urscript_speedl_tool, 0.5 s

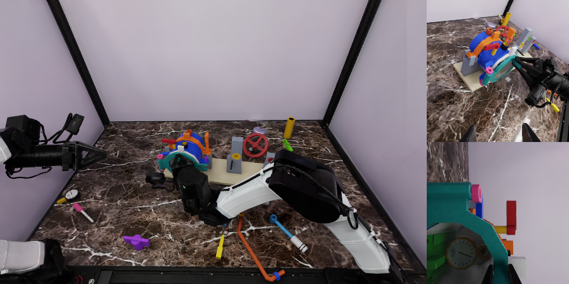R -125 485 491, -34 1 94, -1 -100 0, 13. L -339 414 443, 83 38 41, 55 -41 -73, 44. Camera 634, -1 65 76, 100 2 0

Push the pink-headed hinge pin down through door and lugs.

speedl(in_tool([0.001, 0.000, 0.000, 0.00, 0.00, 0.00]), a=5) # right
rq_move(255) # right
speedl(in_tool([0.000, 0.000, 0.000, 0.00, 0.00, 0.00]), a=5) # left
rq_move(136) # left
